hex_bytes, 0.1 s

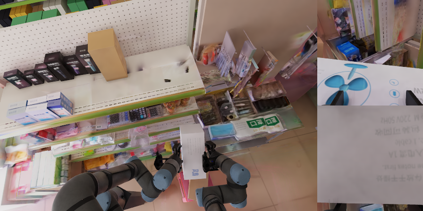R 174 1073 226, -32 80 51, -5 -55 84, 88. L 36 1073 217, 31 79 53, -5 -55 84, 88. Camera 868, -8 89 44, 100 9 0

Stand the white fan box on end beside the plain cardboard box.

8198407DE7EF8037EB00080483C7D27E67FD7F6000
